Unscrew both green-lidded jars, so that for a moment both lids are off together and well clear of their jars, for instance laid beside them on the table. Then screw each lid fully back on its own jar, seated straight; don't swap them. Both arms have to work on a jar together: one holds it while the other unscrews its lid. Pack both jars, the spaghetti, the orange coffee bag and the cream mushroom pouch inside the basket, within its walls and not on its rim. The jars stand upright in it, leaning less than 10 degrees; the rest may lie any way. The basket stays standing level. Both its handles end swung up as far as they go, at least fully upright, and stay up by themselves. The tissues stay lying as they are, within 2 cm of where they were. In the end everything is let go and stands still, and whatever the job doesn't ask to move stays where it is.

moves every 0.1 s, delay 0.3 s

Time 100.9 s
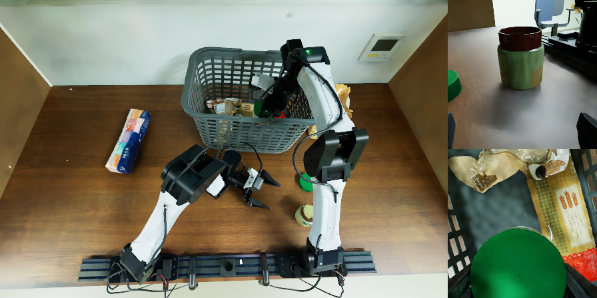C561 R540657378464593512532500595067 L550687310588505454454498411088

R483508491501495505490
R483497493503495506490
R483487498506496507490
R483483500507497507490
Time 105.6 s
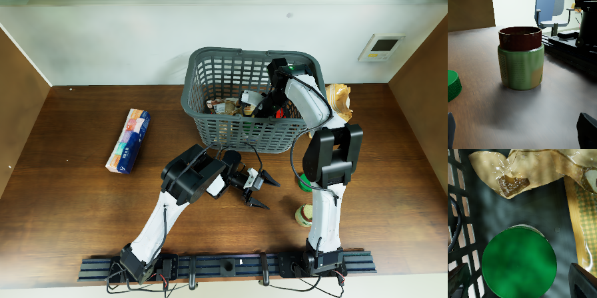C561 R533665374460591506523503597080 L550687310588505454454498411088

R500491507501504503500
R498508501496502501500
R497509500496501501500
R497509500496501500500
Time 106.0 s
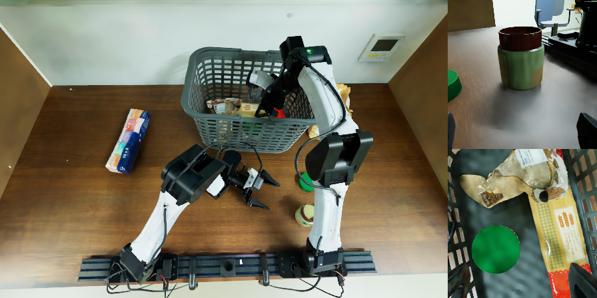C561 R536650379457589518528494596080 L550687310588505454454498411088

R497509500497501500500
R498507500
R499504500
R500504500
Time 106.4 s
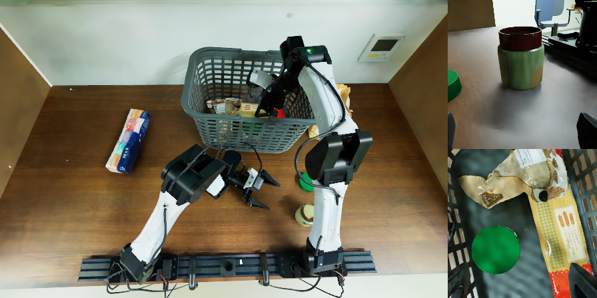C561 R536651379457589517529496596080 L550687310588505454454498411088

R500503500
R500502500
hold
hold
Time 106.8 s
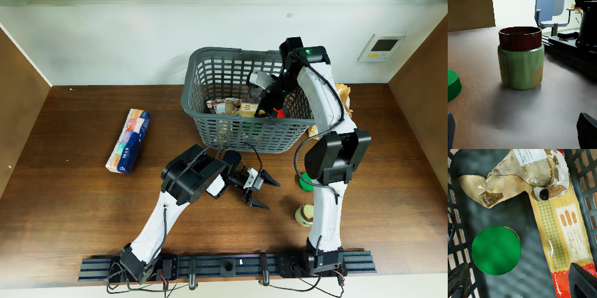C561 R536652379457589516530497595080 L550687310588505454454498411088

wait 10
R509490506503502502500 L513500493
R518479512505504503500 L526501486
R524469517508506504500 L537502481
R520470515508505503500 L533505483
R518467506508504503500 L533509486498499501500
R519464499507504503500 L535513486497498502500
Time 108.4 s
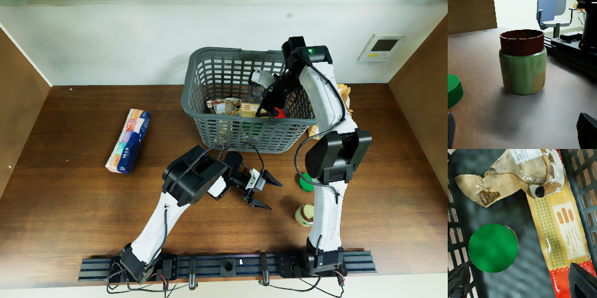C561 R540649382456588520534495594080 L555685307588504454454501411088

R520457495508504503500 L540515483497498502500
R516455496510503503500 L532514485497499502500
R517449491511503503500 L532514486498498502500
R518443483511503502500 L535514486498498502500
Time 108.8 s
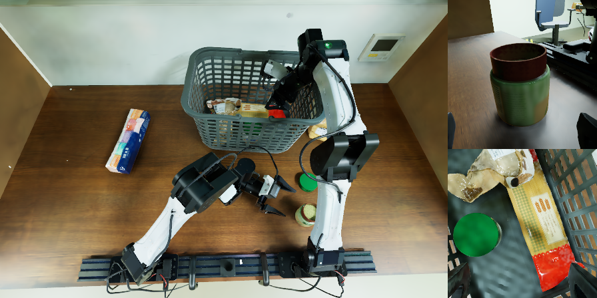C561 R546645383456587524538493592080 L564685303588504453453501412088

R520437478512503502500 L541514483
R516444482512502502500 L533515484498499502500
R516449478511502501500 L519516491498498502500
R516454472509501501500 L508516498498498503500
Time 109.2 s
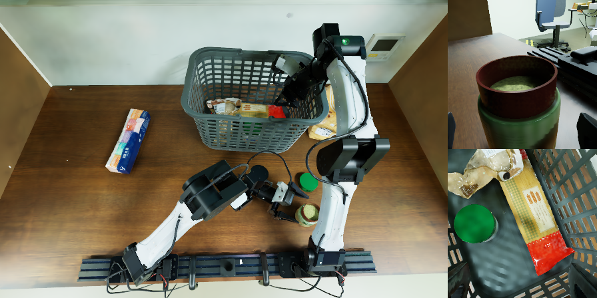C561 R552638382456585529543492590080 L574685298588504454453501412088

R519455466508501500500 L505516500498499503500
R515461472507500500500 L504515500
R515466469507499500507 L504514499
R517471465506499500507 L504514499
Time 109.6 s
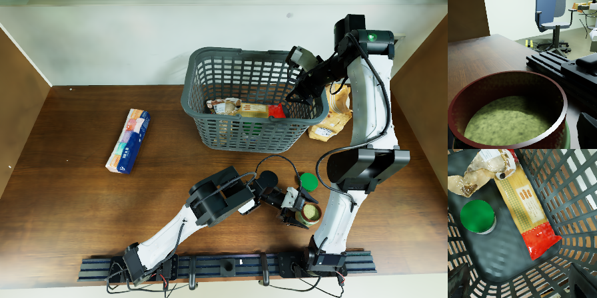C561 R559627377457582536548487587080 L579685294589504454454500411088

R520470460506499499500 L503512498
R515470468507499499500 L502507498
R514477467506498498500 L502502498
R516487463504497498500 L502500498
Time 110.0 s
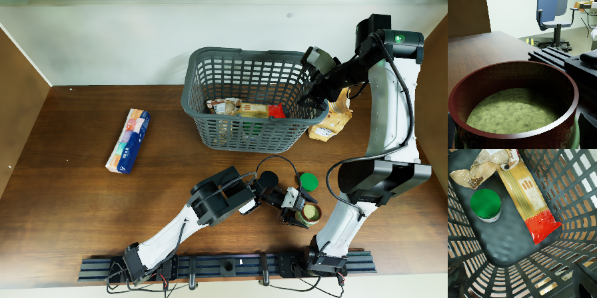C561 R565622368457582538550487585086 L580687295589505454454499411088

R520491458503497497500 L501501498
R515488466505497497500 L500501498
R513493469505496497500 L499501499
R515502468504495497500
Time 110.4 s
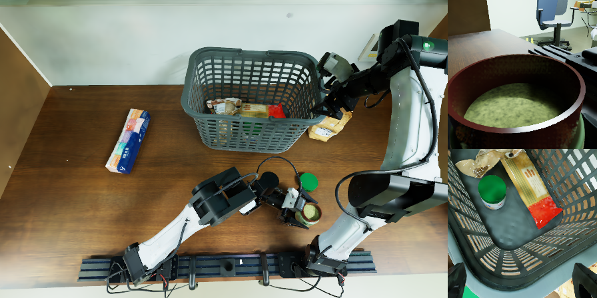C561 R572619359458582539552486584086 L580688295589505454454499411088

R518508466503495497500
R514502475505496496500
R510505478505494496500
R509512477504494496500
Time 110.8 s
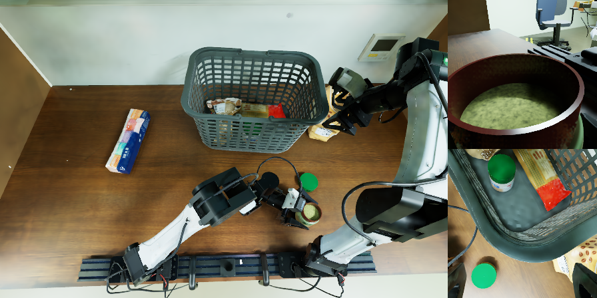C561 R580624347459584537552488585086 L580688294589505454454499411088

R510520474502494496500
R508512480503495496500
R505514483503493496500
R504519484503493496500
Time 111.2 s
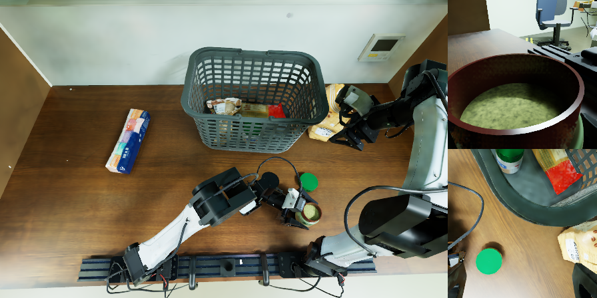C561 R585631341460585534550489586086 L580688294589505454454499411088

R504527481501493496500
R502518485501494496500
R502518486501493496500
R503522486501493495500
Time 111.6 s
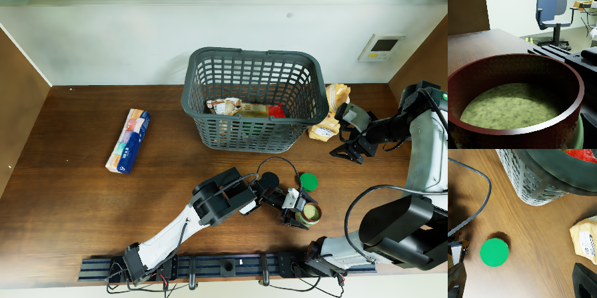C561 R587641336458586531546491588086 L580688294589505454454499411088

R504530484499493495500
R504521487500494495500
R503522490500493495500
R503527492499493494500
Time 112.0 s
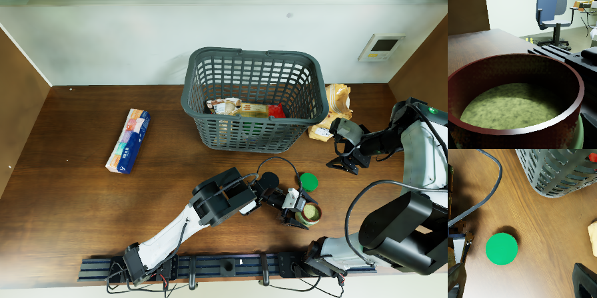C561 R587652332457587525542494591086 L580688294589505454454499411088

R502533490497493495500
R502526491497494496500
R501524494496494496500
R501521497497495496500
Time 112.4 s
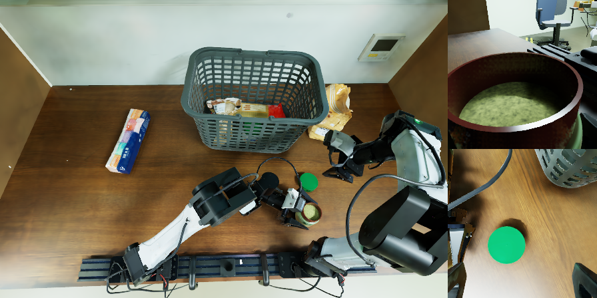C561 R587661330458588522538495592086 L580689294589505454454498411088

R499520498497495496500
R498517497497495497500
R498514497497495497500
R499511498498495497500
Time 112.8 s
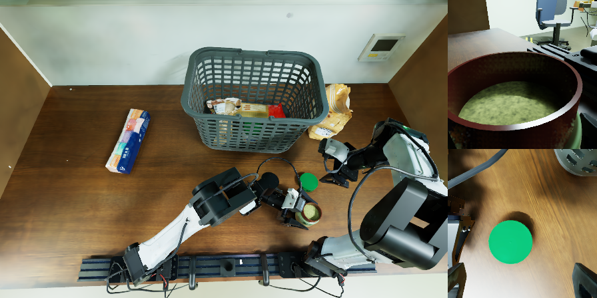C561 R588670329459589517535499594086 L580689294589505454454498411088

R499509498499495497500
R499508499499495497500
R499508499499496497500
R499509499498496497500
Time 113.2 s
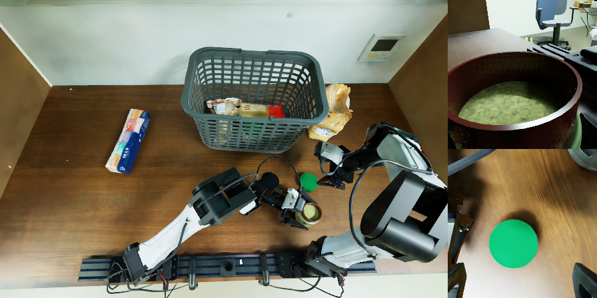C561 R587674328459590514534501594086 L580689294589505454454498411088

R499506498499496497500
R499503498499497498500
R500500498500497498500
R500500499500497498500
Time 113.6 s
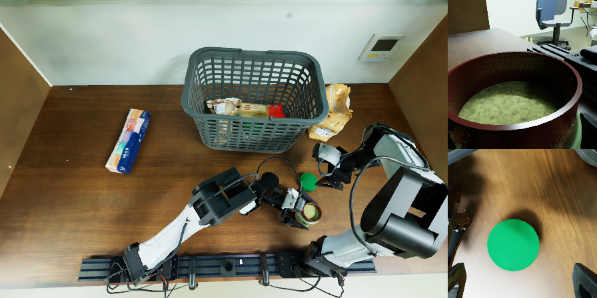C561 R587677328459590512532502595086 L580689294589506454454498411088

R500500499500497498500
R500500499500497498500 L500500501500499500460
R500499499500497498500 L500500501500500499460
L501499501500500499479
L501500501500500500484
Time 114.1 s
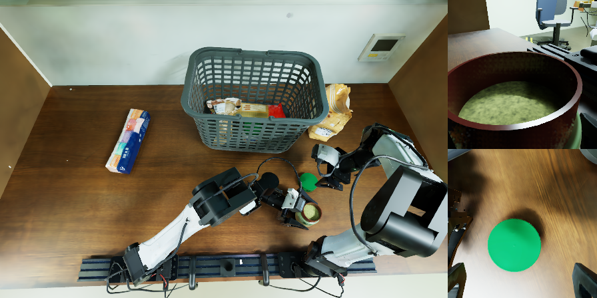C561 R587678328460591511531502595086 L580689294589506454454498411067

L501500501500500500484
R500498501 L501499501501500499484
R500498501 L491494506
R500498501 L481488511
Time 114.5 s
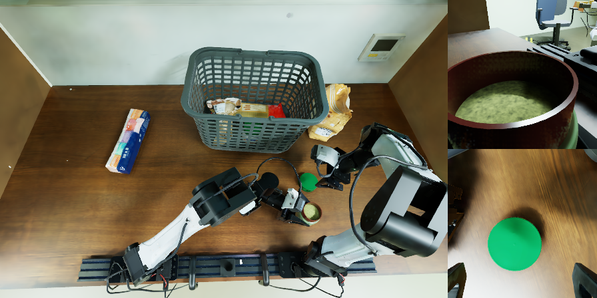C561 R587678328461591510529502596086 L580689294589505454454498411063

R498507500 L470489515
R496516500 L461489521
R494519497 L466489520
R492521494 L466489518
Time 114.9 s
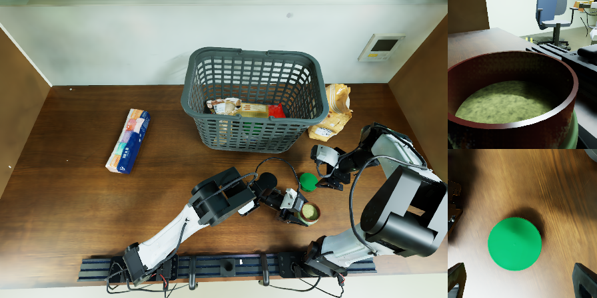C561 R587678328461591511529501596086 L576689295589506454454497411063

R493522495498502501500 L468489514502502498490
R492522494497502502500 L469489513502502498490
R494518494496503502500 L476489511502502498490
R495518494496503502500 L482491508502502498490
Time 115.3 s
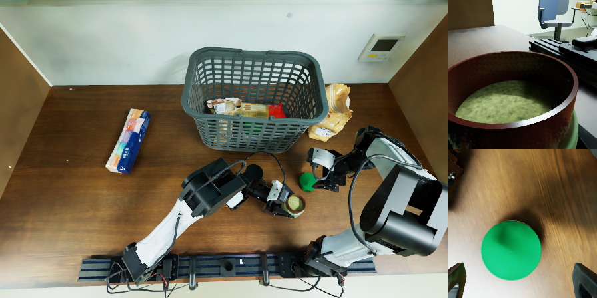C561 R586683329462592512527498596086 L567689301589506455455496411063

R497518496497503502500 L486494505502502498490
R497519495497503502500 L487495504
R497517495497503502500 L488497505
R497514495497503502500 L489498505
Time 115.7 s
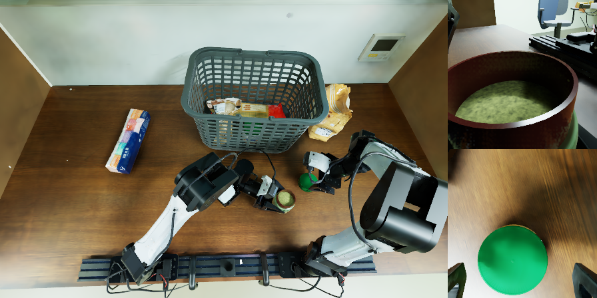C561 R585689328462592512527498596086 L560689305589505455455497411063

R498513495497502502500 L489499505
R498512496497502502500 L490500504
R498512496497502502500 L491500503
R498511496497503502500 L493500502
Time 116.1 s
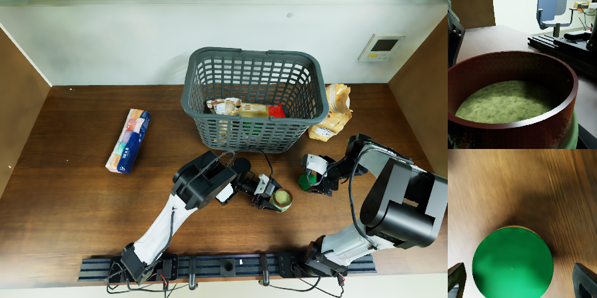C561 R584693328462592512527499596086 L558689306589505455455498411063

R497509495497503501500 L494500501
R497507495497503501500 L494500501
R498505495498502501500 L494500501
R499504496498502501500 L495500501
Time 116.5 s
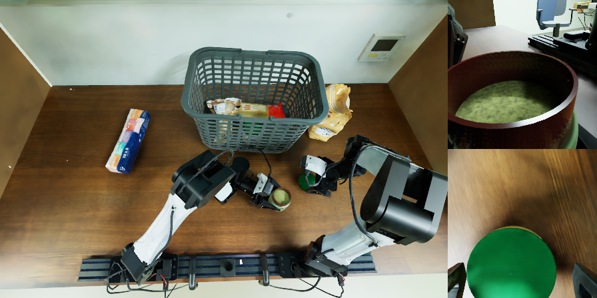C561 R584695328461592512527499596086 L558689306589505454455498411063

R499504496498502501500 L496500501
R499504497498503501500 L498500500
R499503497498502501500
R499503498
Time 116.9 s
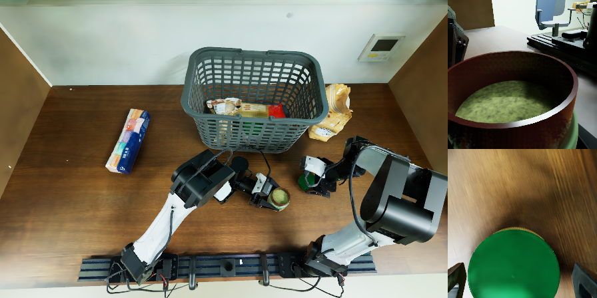C561 R584695328461592511527500596086 L557689307589504454454499411063

R500502498
hold
hold
hold
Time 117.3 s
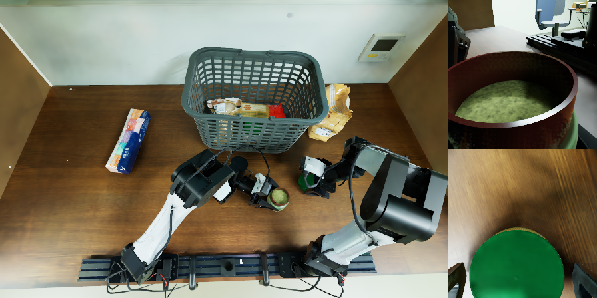C561 R584696327461592511529501596086 L556689307589504454454499411063

hold
R500500500500500500464
R500500500500500500464
R500500500500500500483
R500500500500500500485
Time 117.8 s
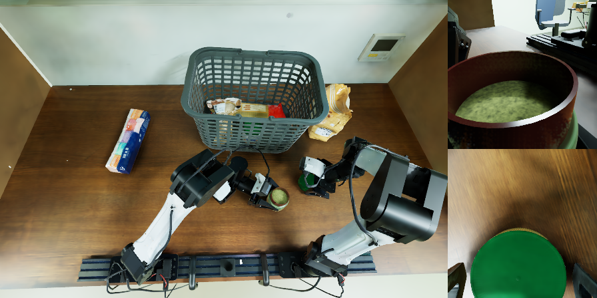C561 R584696327461591510529501596068 L556689307589504454454499411063

R500500500500500500485
R500500500500500500485
R500495500
R500490500
R501480501
R501470503
R496458506505492498490
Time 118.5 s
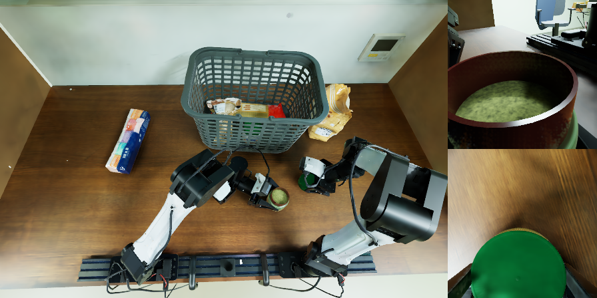C561 R584696327461591510529502596066 L556689307589505454454499411063

R491450508508484498490
R485449505509476498490
R482451504510471498490
R481451503511470497490
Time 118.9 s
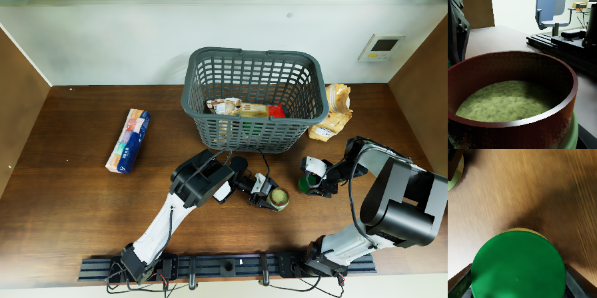C561 R581690322458591503527510596066 L556689307589505454454499411063

R481451502511469497490
R489464505511478497490
R497478509510486498490
R501487507508492498490
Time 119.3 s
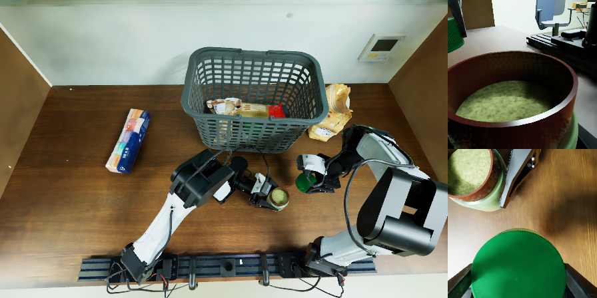C561 R573674319457590490498510600066 L556689307589505454454499411063

R501489507507494498490
R501489507506495498490
R501489507506496498490
R501491505505497498490
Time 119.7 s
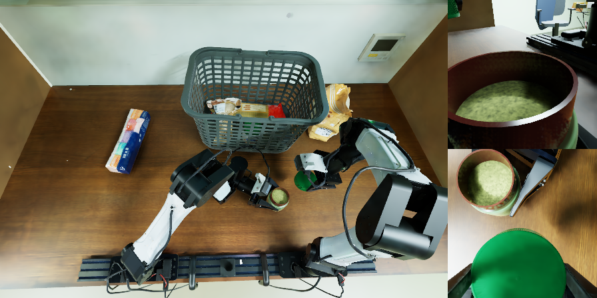C561 R572671320458590490490506599066 L556689307589505454454499411063

R500494503503498499490
R500497502
hold
hold
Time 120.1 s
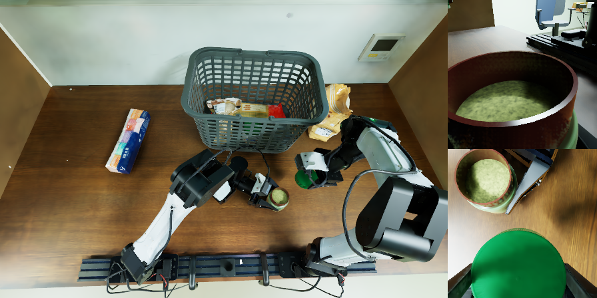C561 R572669321459591493487502599066 L556689307589505454454499411063

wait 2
R489503490502496501490
R478505480504492503490
R479506479504493503490
R476508476504492505490
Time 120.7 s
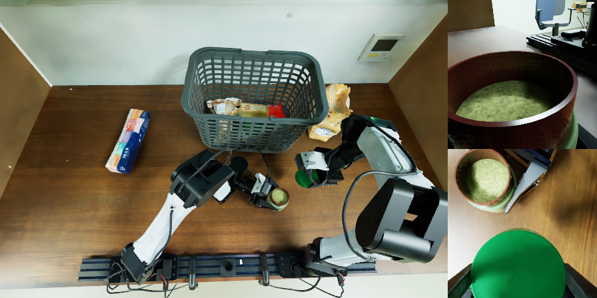C561 R572669321460591493485501599066 L556689307589505454454499411063

R471510473504491506490
R475509476502493506490
R473508476503492506490
R472510476503492506490
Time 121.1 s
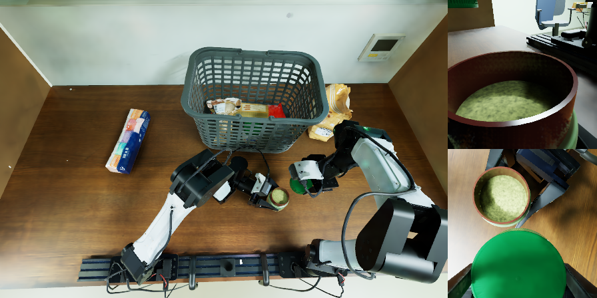C561 R566670315460592495476495597066 L556689307589505454454499411063

R474509476502493506490
R481509489500494505490
R485511500499494504490
R489513501497494503490
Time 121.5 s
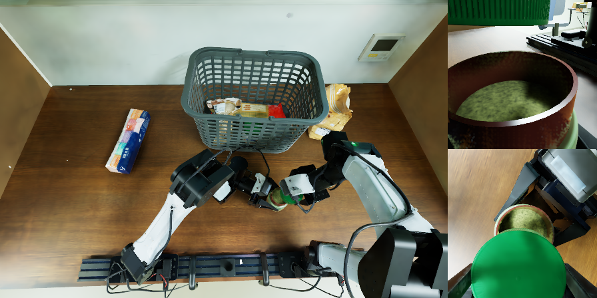C561 R558671308458591495465489593066 L556689307589505454454499411063

R492514499497494503490
R493512500496495501490
R493511500494496499490
R494511501492498497490
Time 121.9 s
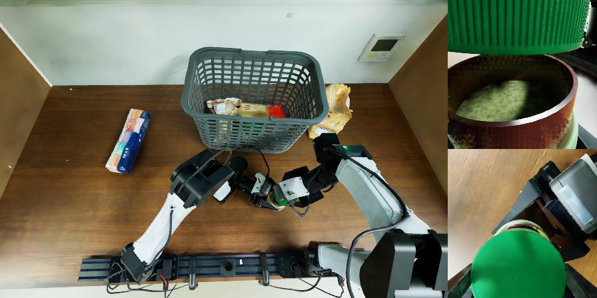C561 R555673308458590494459487590066 L556689307589505454454499411063

R497509505492500495490
R499510505493502495490
R500512503493503495490
R500511502494504496490
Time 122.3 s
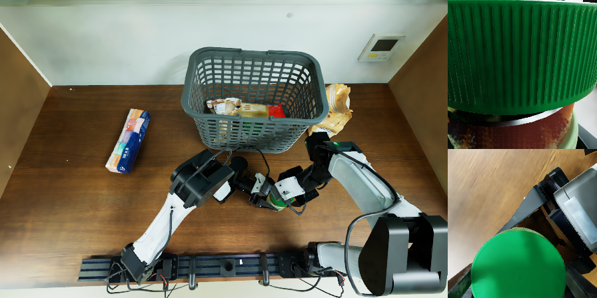C561 R552675308459590487453491588066 L556689307589505454454499411063

R500511502496504498490
R500512502497503499490
R500512500497503499490
R500511500497503499490
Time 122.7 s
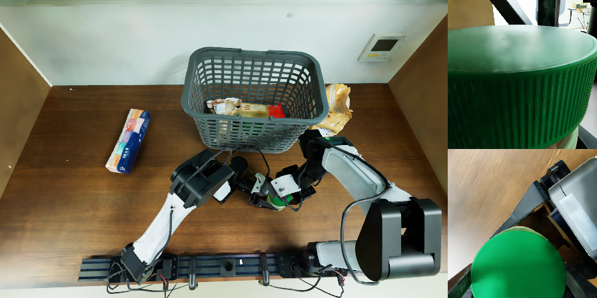C561 R552678309464591482452498588066 L556689307589505454454499411063

R500510499498503500490
R500509499498503500490
R499509498498502500490
R499508498498502500490
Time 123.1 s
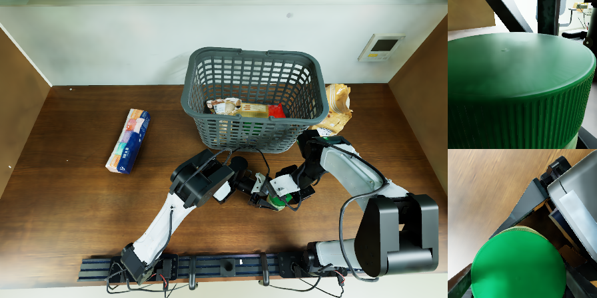C561 R552679309464592481453500588066 L556689307589505454455498411063

R500508498498503500490
R500506498497502500490
R500504498
R500502498
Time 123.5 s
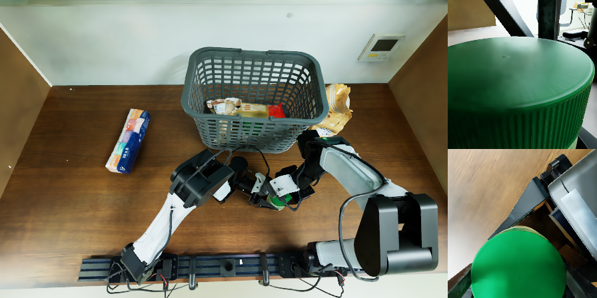C561 R552680309465592481453500588066 L556689307589505455455498411063

hold
hold
hold
hold
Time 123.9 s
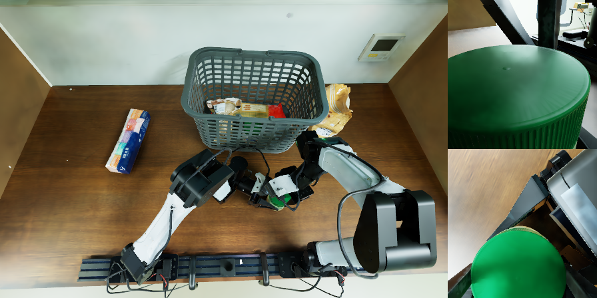C561 R552681309465592481454501589066 L556689307589505455455498411063

R499501499500505501490
R499501499500509501490
R499501498499514501490
R500500498499517500490
R500501498499521500490
R499501499499525500490
R499501498499527501490
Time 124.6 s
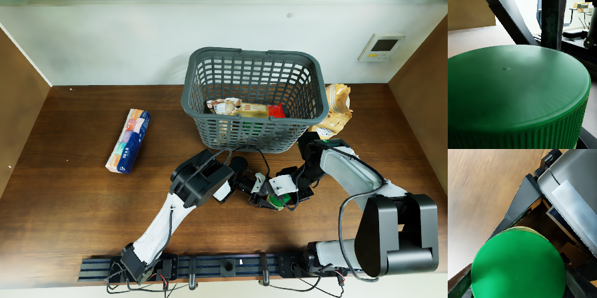C561 R552681309463591484462501592066 L556689307589505455455498411063

R500501499499529500490
R500500499499529500490
R501500499498529500490
R501500500498529500490
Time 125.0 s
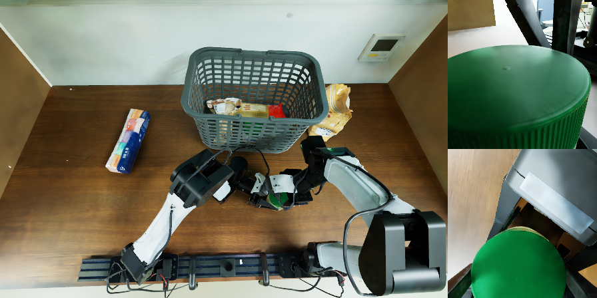C561 R552681309460591495488500599066 L556689307589505455455499411063

R501500500498529500490
R501500500498529499490
R502499500499529499490
R502499500499529499490
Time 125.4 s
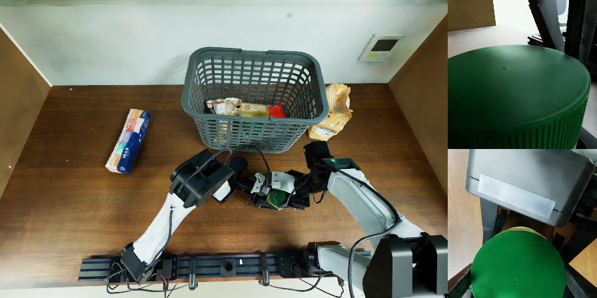C561 R552681309459591506516501599066 L556689307589505455455498411063

R502499500499530499490
R503500500499530499490
R503500500499530499490
R503500500499530499490
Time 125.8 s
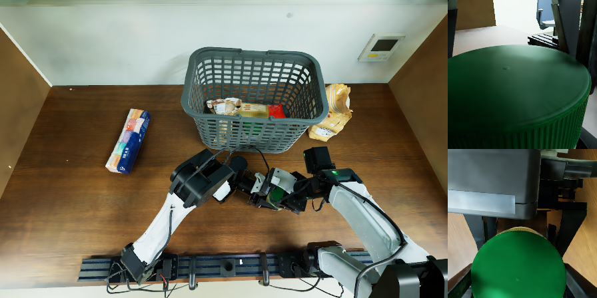C561 R552681309463591516543501590066 L556689307589505455455498411063

R503500500499531499490
R504500500499532499490
R505500500499532499490
R505500501499533500490
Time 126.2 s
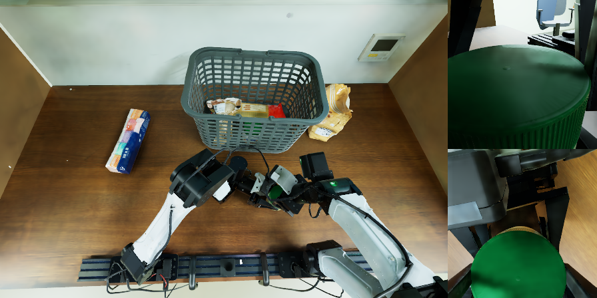C561 R552681309469592526565501576066 L556689307589505454454498411063

R506500501500534500490 L501500502
R506500501500526500490 L501500503
R507500501500519499490 L501500503
R507500502500513499490 L501500503
